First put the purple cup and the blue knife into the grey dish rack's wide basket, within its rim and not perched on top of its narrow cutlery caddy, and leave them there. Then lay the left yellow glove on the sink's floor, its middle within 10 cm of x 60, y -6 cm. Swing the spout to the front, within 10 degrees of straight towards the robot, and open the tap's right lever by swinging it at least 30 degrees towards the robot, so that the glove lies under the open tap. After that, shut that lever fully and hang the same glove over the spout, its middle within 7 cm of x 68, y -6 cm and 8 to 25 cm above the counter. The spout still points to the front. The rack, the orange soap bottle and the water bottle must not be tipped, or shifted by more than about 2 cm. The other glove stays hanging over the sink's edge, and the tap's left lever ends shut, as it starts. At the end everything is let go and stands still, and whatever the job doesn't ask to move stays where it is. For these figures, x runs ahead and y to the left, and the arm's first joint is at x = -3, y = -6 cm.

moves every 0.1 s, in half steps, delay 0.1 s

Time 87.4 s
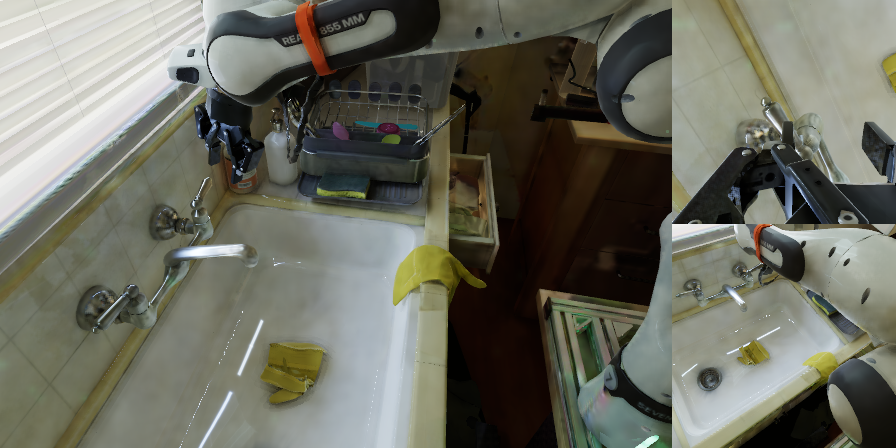C541 R449605409475596509577525442055e573531350

R426568522502458499500
R435576510498472499500
R441580503496484501500
R463570490493502502500
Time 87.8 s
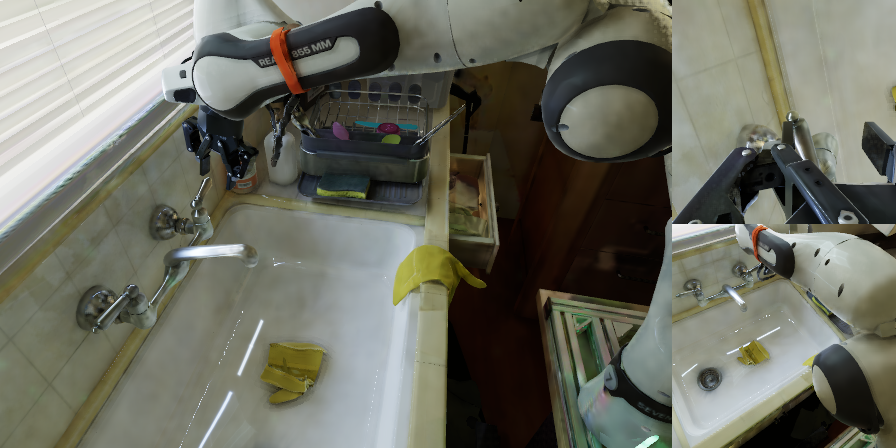C541 R444614414476597508587525458055e566538354

R484560481491514504500
R508546471489522503500
R522532464487526503500
R532522459487526503500
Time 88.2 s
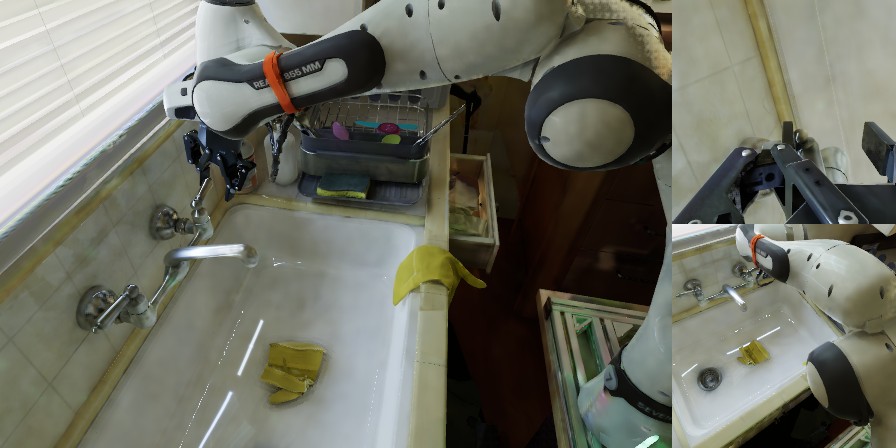C541 R442621415475596508585526454055e564540354

R532516457487522501500
R531516452487520501500
R527516451488518499500
R523516450488516499500
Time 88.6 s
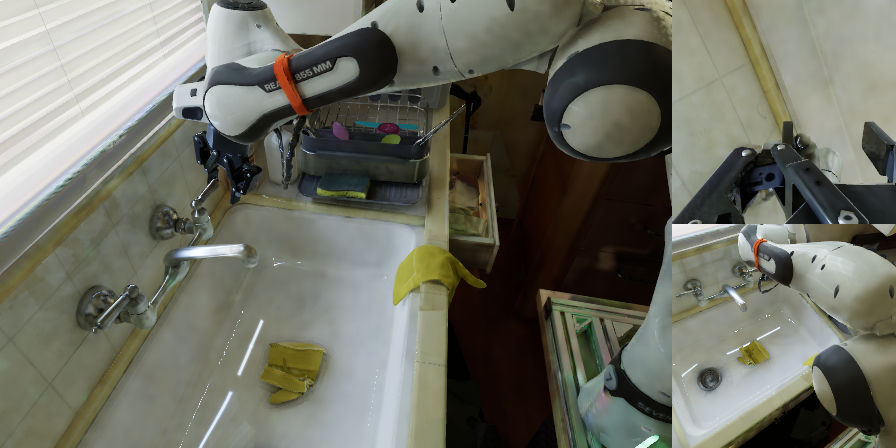C541 R446621414474596509580526446055e567537353

R520516449488514499500
R518516449490514499500
R516516448489514501500
R511516451490512499500
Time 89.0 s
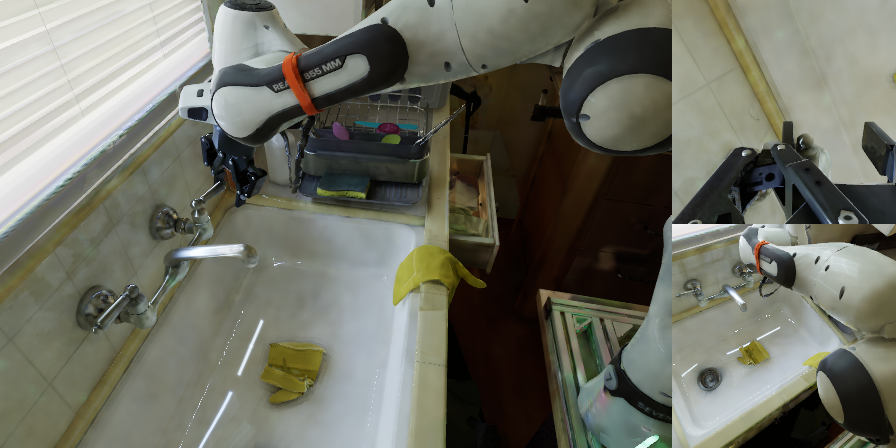C541 R449621412475596508576525440055e569534352

R507514456492508500500
R503514464492506500500
R500514467494504500500
R499512471494504500500
